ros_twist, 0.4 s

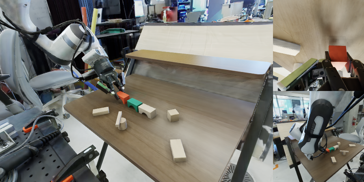R 594 93 33, 0 -68 -73, 100 -1 0, 30. Camera 283 -398 334, 57 69 -45, 74 -67 -10

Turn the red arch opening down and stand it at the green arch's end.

twist: {linear: {x: 0.001, y: -0.001, z: 0.000}, angular: {x: -0.01, y: 0.00, z: -0.01}}
gripper: {position: 0.000}
